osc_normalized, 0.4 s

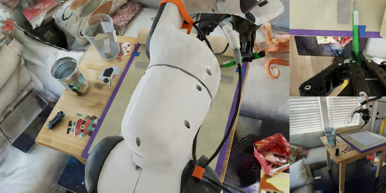R 664 -270 104, -11 -10 -99, 97 -23 -8, 7. Camera 151 -179 724, 51 26 -82, 13 -97 -22

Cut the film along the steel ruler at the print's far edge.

[0.041, 0.259, 0.038, -0.067, -0.031, 0.001, 0.99]
